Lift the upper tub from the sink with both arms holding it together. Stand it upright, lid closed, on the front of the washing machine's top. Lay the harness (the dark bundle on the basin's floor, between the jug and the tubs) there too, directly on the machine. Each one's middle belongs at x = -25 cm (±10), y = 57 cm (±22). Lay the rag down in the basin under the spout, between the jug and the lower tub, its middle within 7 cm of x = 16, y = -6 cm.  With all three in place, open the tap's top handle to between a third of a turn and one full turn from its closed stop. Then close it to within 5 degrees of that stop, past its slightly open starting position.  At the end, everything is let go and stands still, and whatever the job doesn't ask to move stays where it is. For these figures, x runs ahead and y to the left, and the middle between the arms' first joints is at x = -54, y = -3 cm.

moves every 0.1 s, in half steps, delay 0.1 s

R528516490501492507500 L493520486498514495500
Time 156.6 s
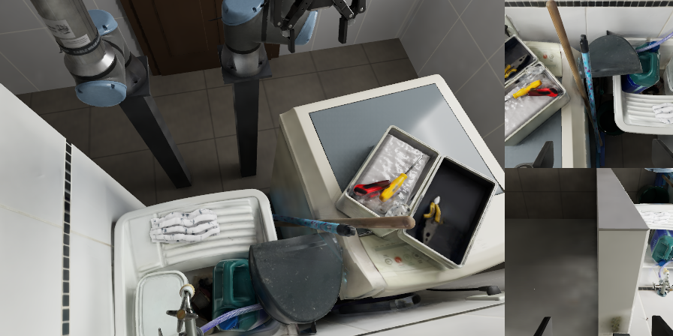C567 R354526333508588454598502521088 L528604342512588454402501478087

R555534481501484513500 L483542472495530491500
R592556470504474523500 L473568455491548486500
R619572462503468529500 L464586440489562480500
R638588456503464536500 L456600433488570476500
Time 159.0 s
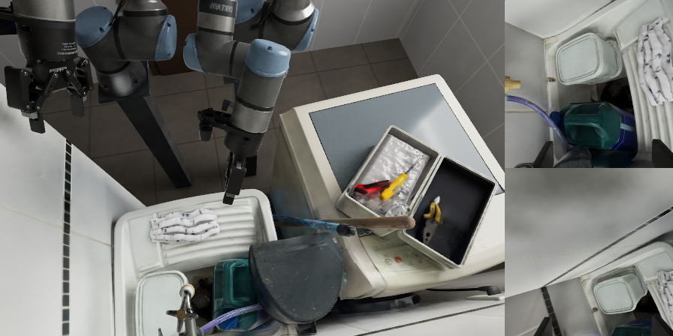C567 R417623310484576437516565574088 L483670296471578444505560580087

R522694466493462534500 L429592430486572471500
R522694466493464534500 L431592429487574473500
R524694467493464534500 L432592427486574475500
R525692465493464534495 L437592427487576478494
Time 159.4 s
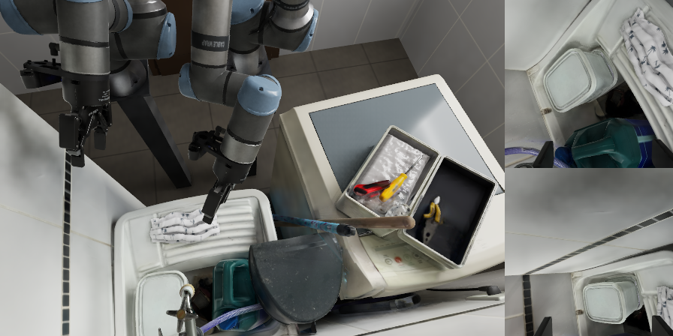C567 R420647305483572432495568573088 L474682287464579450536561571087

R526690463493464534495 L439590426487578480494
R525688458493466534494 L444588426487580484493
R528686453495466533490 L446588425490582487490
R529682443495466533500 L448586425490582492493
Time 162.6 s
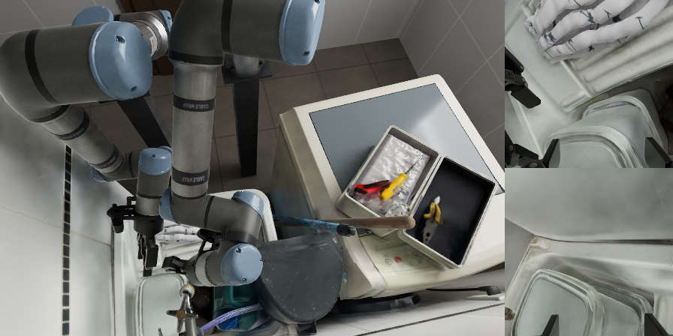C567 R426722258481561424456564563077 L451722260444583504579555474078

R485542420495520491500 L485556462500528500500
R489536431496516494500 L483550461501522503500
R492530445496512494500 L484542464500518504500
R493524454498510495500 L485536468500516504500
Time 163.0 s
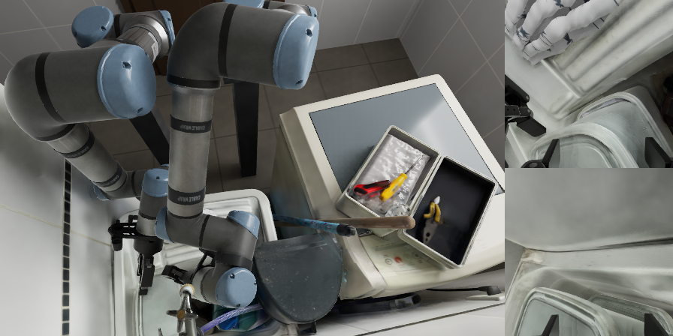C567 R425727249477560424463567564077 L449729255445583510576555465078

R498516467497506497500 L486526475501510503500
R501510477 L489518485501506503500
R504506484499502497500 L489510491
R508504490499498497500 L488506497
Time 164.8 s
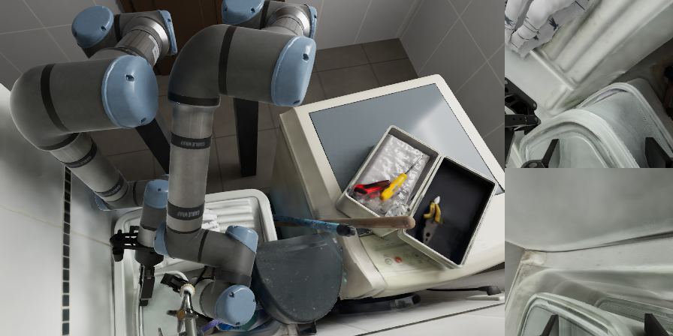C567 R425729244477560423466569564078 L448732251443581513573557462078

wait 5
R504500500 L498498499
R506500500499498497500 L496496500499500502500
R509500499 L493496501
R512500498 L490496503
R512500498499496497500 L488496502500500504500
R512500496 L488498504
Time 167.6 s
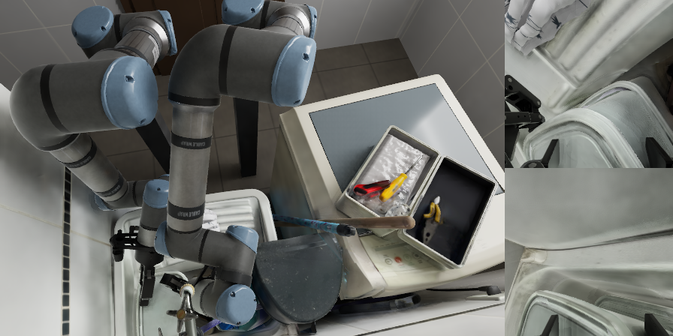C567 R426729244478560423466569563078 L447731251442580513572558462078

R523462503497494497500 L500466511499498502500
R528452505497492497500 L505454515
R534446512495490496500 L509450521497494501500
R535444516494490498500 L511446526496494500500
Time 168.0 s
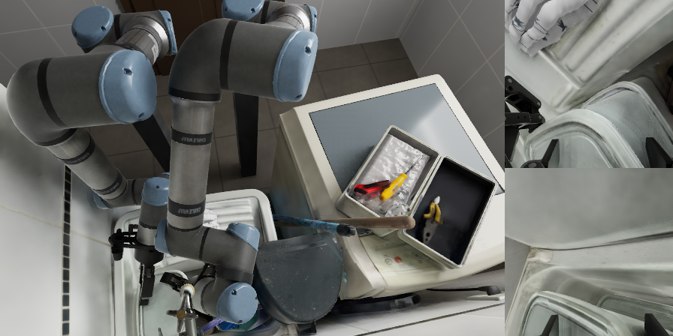C567 R427725245480560422465570563078 L448727252442580512573558463078

R533440524493490497500 L510444534496492500500
R533438531493490497500 L508440540494492500500
R530436538493490495500 L505438547494492500500
R528434543493488495500 L503438553494492498500
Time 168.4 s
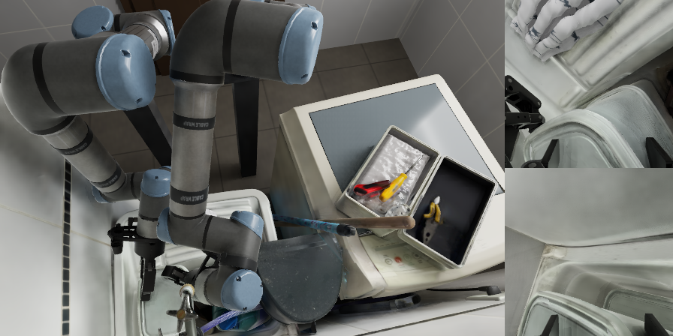C567 R430719248482558421464571560078 L451721256442581508574557464078

R523448535495490496500 L500450543496496499500
R518462525495492496500 L495466533
R516476513497494497500 L492478520
R513484505 L491488511
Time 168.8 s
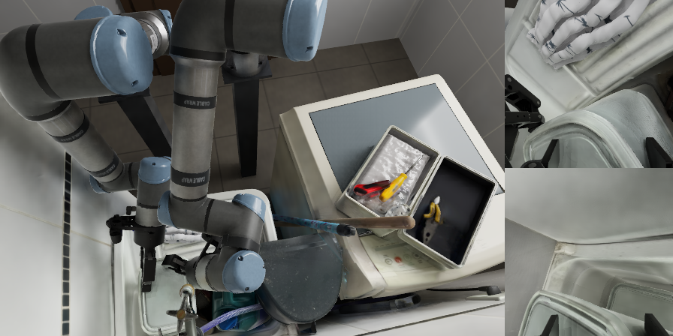C567 R431714252486557419463572558078 L452716261443582506576555465078

R511488500 L491492507
R512490498 L490494504
R510492497 L490496504
R510492497 L488496504
R510492497 L488496504
R510492497 L488496504
R510492497 L488496504
R510494497 L490496504
R510494496 L490496503
R510494496 L490496503
R510494496 L490496503
R512478513 L490480520499498502500
R514462529497494497500 L491464537498496499500
R514446546495492496500 L490448556498494499500
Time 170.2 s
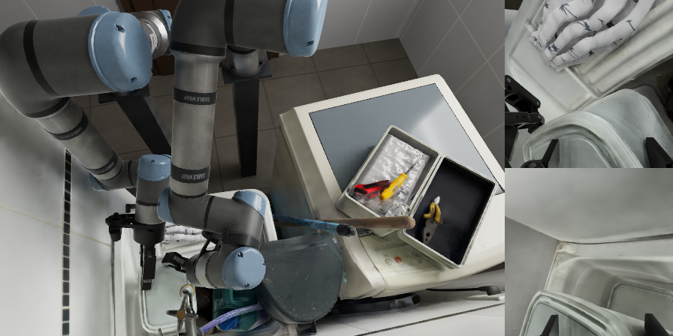C567 R431712253486557419463573558078 L452715262443582505576555466078

R515434560494490493500 L491436570497494497500
R517430571494488493500 L493430581497492497500
R518426578495488491500 L492428589497492497500
R523426589495486491500 L497428600497490497500
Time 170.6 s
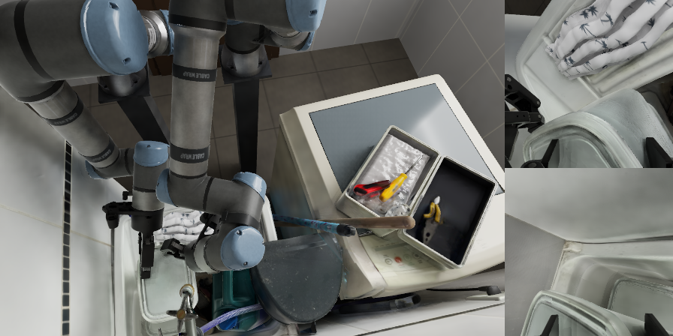C567 R432705261490556418462574555078 L452707270444583502578553468078

R527428595497484492500 L500428608497488497500
R536430603497482492500 L509432618498486495500
R546434607497478492500 L517434623498482495500
R563442607497476492500 L534442626498480495500
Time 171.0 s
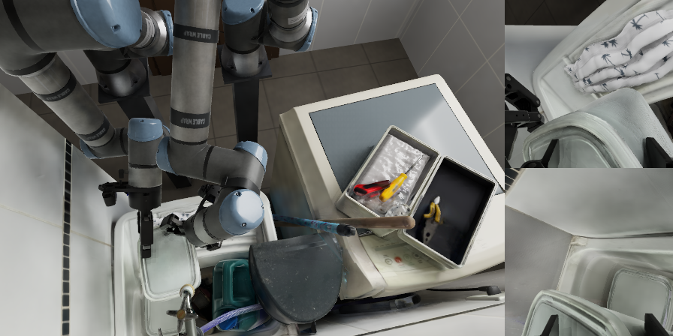C567 R434697273496556417461576553078 L454699283446584498581551472079

R576448606497472492500 L546450626500478496500
R593456602499472493500 L561458622499476497500
R605464598499470493500 L572466615499474497500
R616470592498470495500 L583472609500474500500
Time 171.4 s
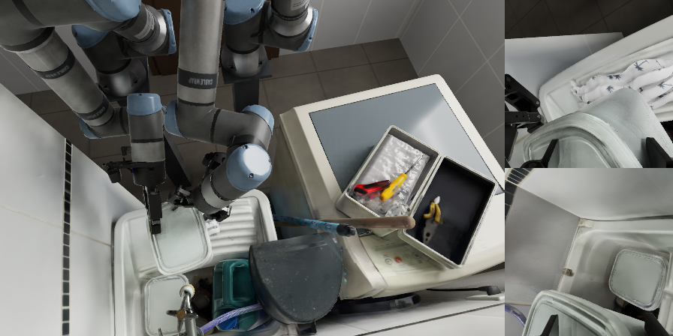C567 R442692285505555417458577548078 L460693298449586493585549480079

R624474589500468496500 L589478605500472500500
R630478585500468496500 L593482600500472500500
R632480583500468496500 L597484597500472500500
R635482582499468497500 L599484596500472500500
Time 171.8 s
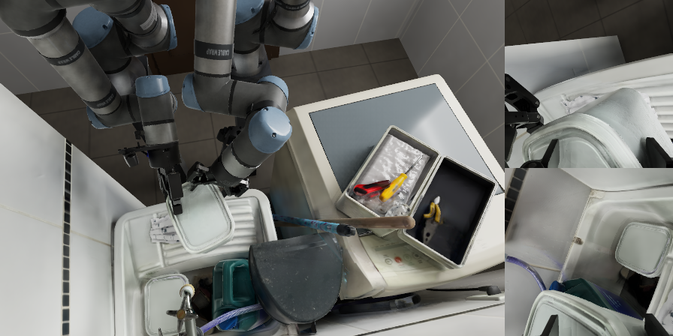C567 R455690295516555418453577543078 L472691310451586487587548490079

R638482581499468497500 L600486594500472500500
R640482582499468497500 L601486592499472502500
R640484580501466498500 L602486590499470502500
R642482581499466497500 L602488589499470502500
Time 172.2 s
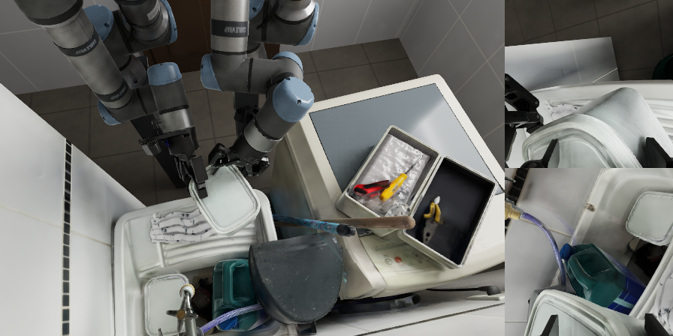C567 R470688305526555421448577537078 L485690321453586481588548501079

R642482581499466497500 L602488589499470502500
R644482582499466497500 L602488589499470502500
R644482582498466499500 L602488589499470504500
R646484582500466500500 L604488589499470504500
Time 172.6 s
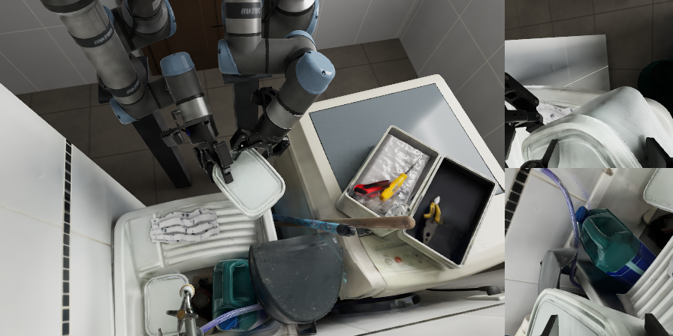C567 R486687314537555425444577530078 L499688332456586475587548513079

R645484584500466500500 L604490589499470504500
R647484585500466500500 L602490589499468504500
R646484587497466501500 L602490589498468506500
R648484588497464501500 L605490587498468506500
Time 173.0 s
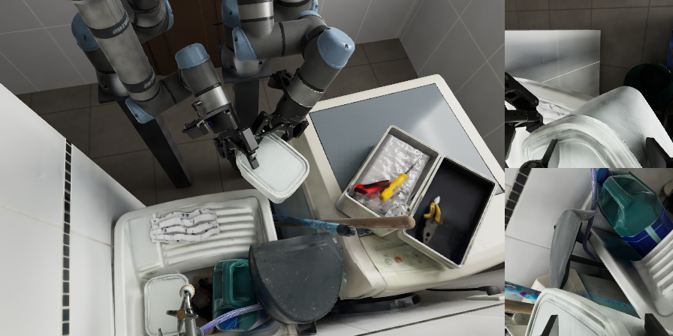C567 R502686323545556430440577522078 L512687342459586469584549524079

R650482588497464501500 L605492587497468507500
R651484591499464504500 L607492588497470507500
R650486593499466504500 L607494588497470507500
R651488595498466506500 L609496589496470509500
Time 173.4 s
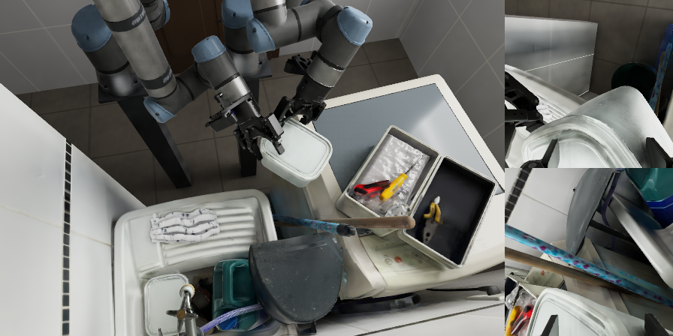C567 R518685332554556437436576513078 L526687353462585463579551535079

R651490597498468506500 L609498589496472509500
R647492596497470507500 L606500586496472511500
R643496594497472507500 L603502580496474511500
R632498590497474507500 L595504575496478511500
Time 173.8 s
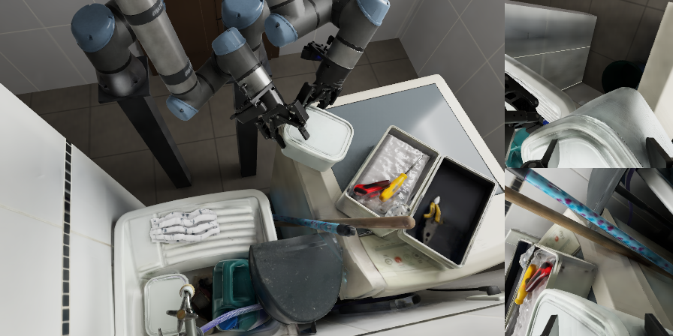C567 R535685342559557443432574504078 L539687364464583458572554544079

R624498584498476506500 L588504570496480509500
R611498579500478506500 L579504562496482509500
R602500573500480506500 L571504554496484509500
R590498566500482504500 L562504549497486507500
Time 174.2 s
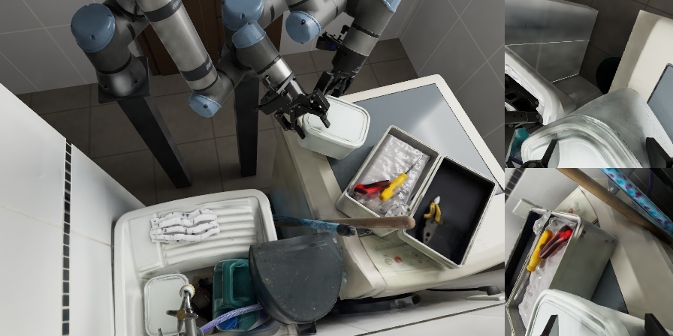C567 R548685350562559448430571497078 L550688372465581454566556549079

R583498561499484504500 L556504544497488507500
R562508549499488502500 L537512530498492506500
R545518538500490500500 L523522518498494506500
R530526527500494500500 L510528506
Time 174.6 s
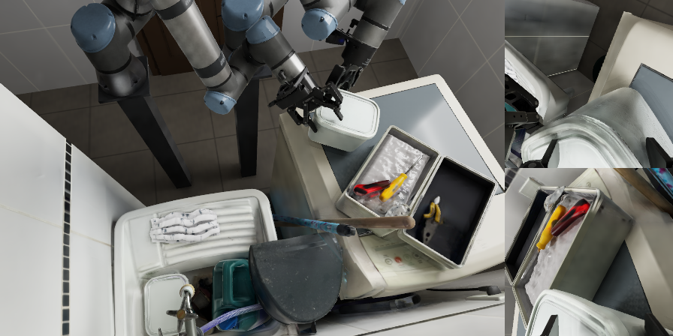C567 R555686355563560451428570493078 L557689378466581452563558552079

R520528521 L502530501
R515526517 L499528497
R511524515 L495528496
R511518515 L493520495
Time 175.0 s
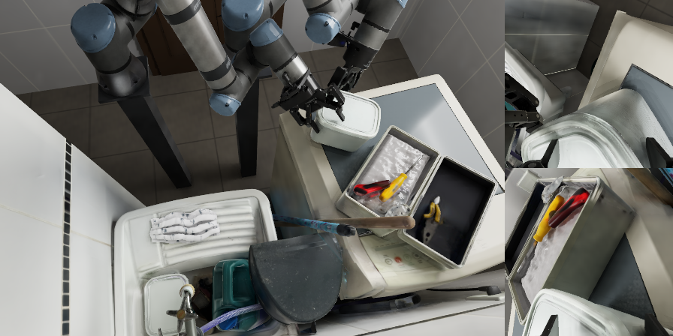C567 R557690356563560451428569493078 L558693378466580451562558553079

R509510514 L493514495
R510504513 L493508495
R510500513 L493504495
R510498513 L493500495
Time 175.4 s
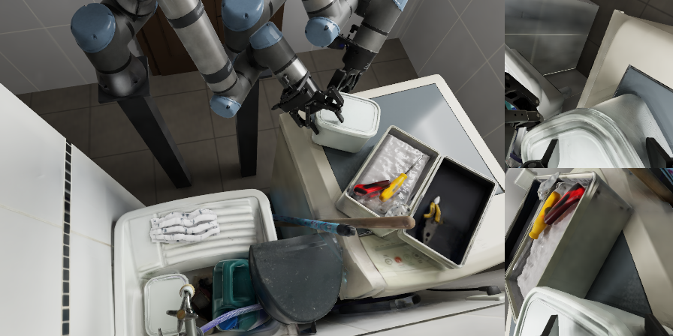C567 R557692356563560451428569493078 L558694378466580451562559553079

R510496513 L493500495
R510496513 L493500495
R508496512 L493500495
R508496512 L493500495
R508496512 L493500495
R508496512 L493498495
R508496512 L493498495
R508496512 L493498495
R500498504 L497500501
R493498497500500500500 L504500506500500500500
R489496496 L504498510
R486494492 L507496514
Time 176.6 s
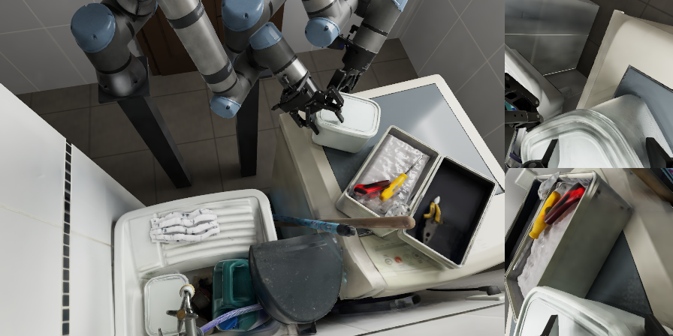C567 R556692357563560451428569493078 L558694379465580451561559552078

R469478496 L500484522
R455466504 L491470527
R461468506 L489472522
R471474508 L490478515
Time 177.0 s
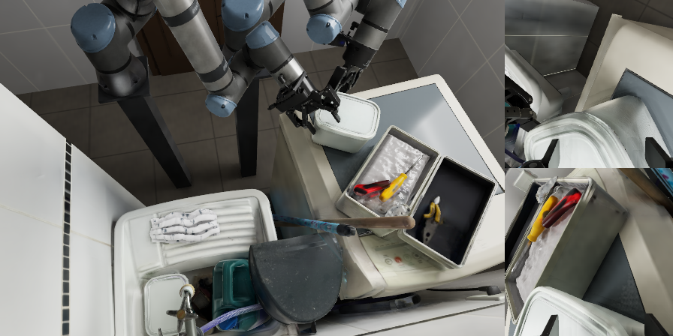C567 R553690356563560451428569493078 L558692381465580451562559553078

R483482504 L494486510
R492488503 L495494507
R497492501 L497498503
R499494502
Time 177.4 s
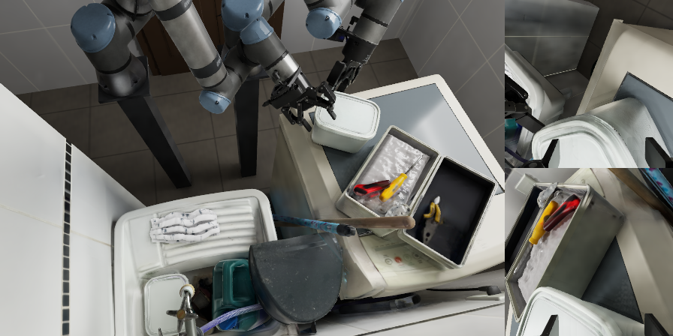C567 R550688357563560451428569493078 L557691382466580451562559553078

R500496500
hold
hold
hold
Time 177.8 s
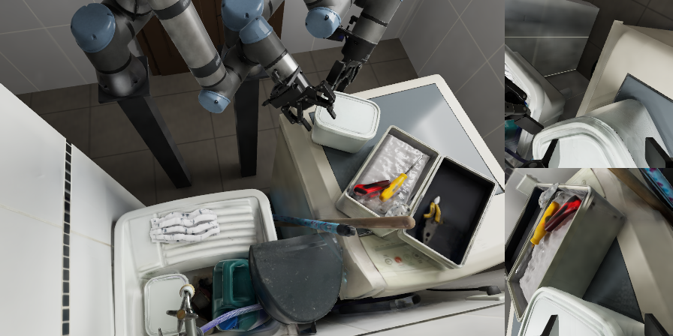C567 R550688357563560451428569493078 L557691382466580451562559553078

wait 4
R473496491504502500500 L495482507505496498500
R447492483509506499500 L488464513510494497500
R410488472515510500500 L475440509516490493500
R380484465522514500500 L464422503521486491500
R352482466525520502500 L442418477523482490500
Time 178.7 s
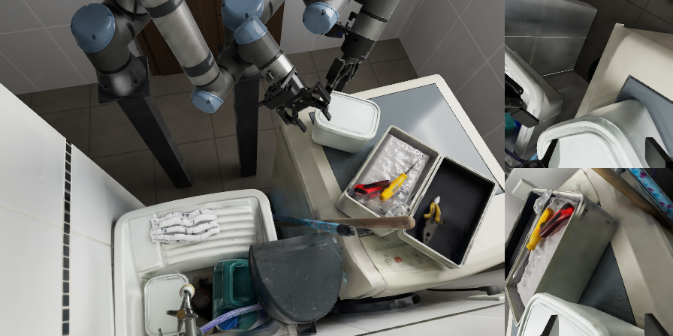C567 R543687354562562452428570497078 L556686383468583454561555557078

R333480470528526500500 L425418450526478489500
R322478476529530503500 L406438417523476490500
R317478483529534503500 L394456393523474492500
R319478490529536503500 L387482375519474495500
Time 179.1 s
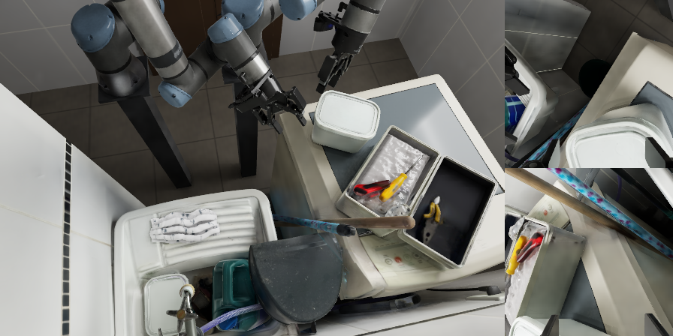C567 R523684350556568453428569513078 L546677376476589461558546568078

R321480495528538505500 L385500363517472496500
R327482497526538504500 L386520355513474499500
R330482500526538504500 L387534353511474500500
R333484502526538506500 L390546350510474502500
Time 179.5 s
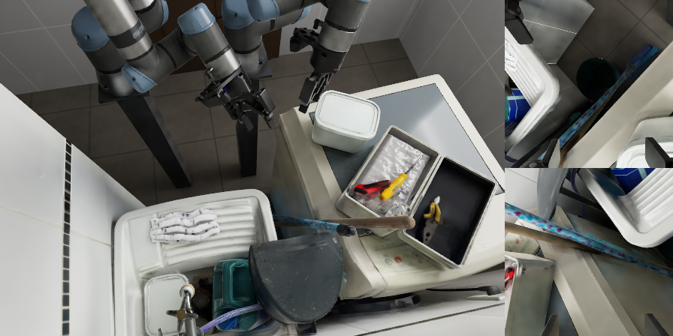C567 R502681349548574453431565532078 L533678359481592465550540577078

R335484503524538505500 L392556351510474502500
R339484504524538505500 L394562352509476504500
R341484503524536505500 L395566352509476504500
R343484504525536503500 L397566349509476504500
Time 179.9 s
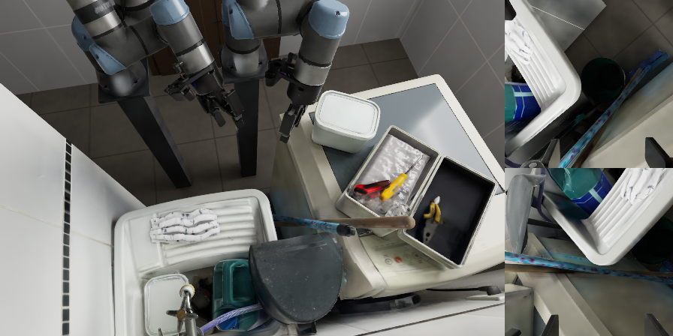C567 R482678349538580453436559549078 L520685341484593468541536584078

R345484505525536503500 L399568349507476503500
R347486505525536503500 L399570349507476503500
R351486507525536503500 L398572351507476503500
R354486508524536505500 L395572352507476503500
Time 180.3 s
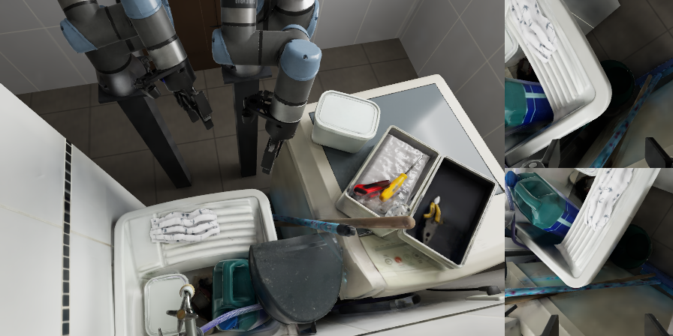C567 R463676349530585456443553563078 L508693323486594469532534589078

R359486508522536504500 L395574352507476503500
R365486508522534504500 L393574354508476501500
R372482507522534504500 L392574355508476501500
R383480507520534504500 L389576358507476499500
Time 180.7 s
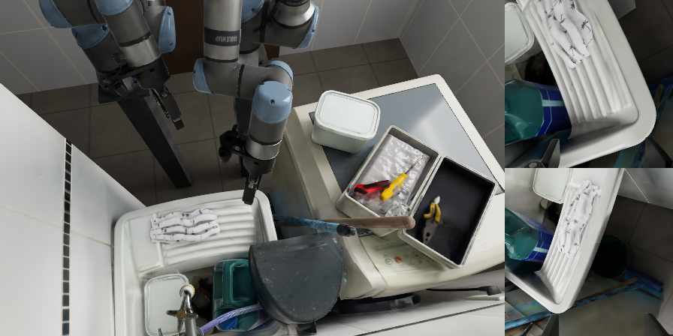C567 R446674349522589461453545576078 L496702306488595471523531592078

R391480508520532504500 L388576360508476497500
R402480508520532504500 L387578362506476496495
R409480507517532505500 L387578364505476493495
R420480507517530505506 L388582366506476491490
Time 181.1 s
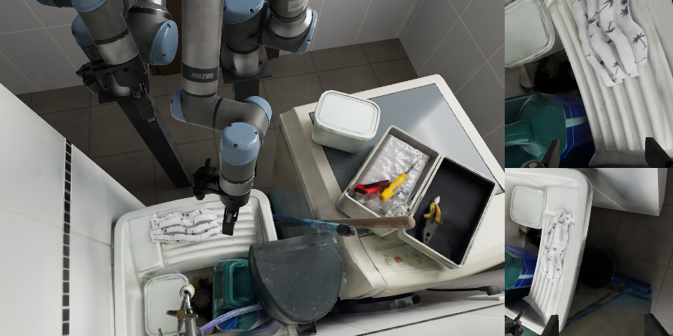C567 R433672350516593466463537585078 L483711289492596473514528595078

R426480507517530505506 L390586367506476490490
R435482506515528506508 L399588375504476489487
R442482505515526506508 L408588381504476489490
R453484505513522505505 L422582393504478489489
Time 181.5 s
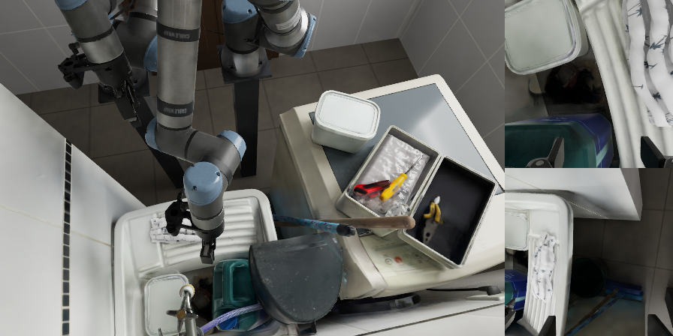C567 R425670350510595471473531591083 L470722273498597475505525597068

R460486503511520504500 L435576405504480491492
R471492501507514503500 L454554432503486493494
R482494501506510502500 L472536457501490496500
R489498500504506501500 L484520476501494498500
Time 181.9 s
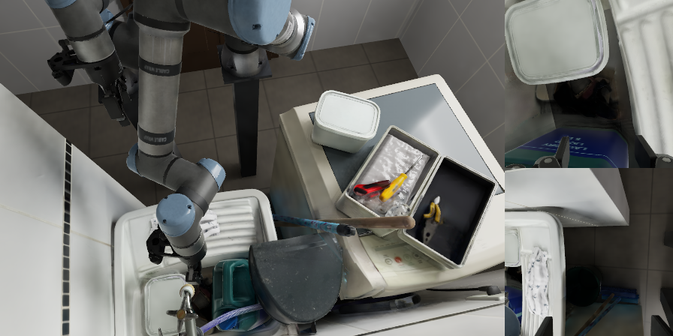C567 R420668351506596474479527594087 L463730263504597476498524597060

R496498500 L492508488
L496504494
hold
hold
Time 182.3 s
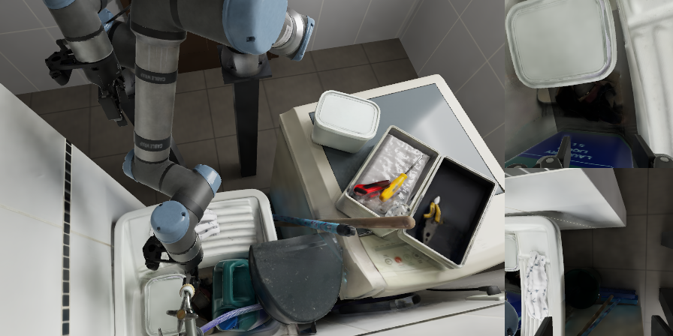C567 R420668351505597475481526595087 L462731261504597477497524597060

hold
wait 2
L502530486504504500500
L499560470509506499500
L500600451514508497500
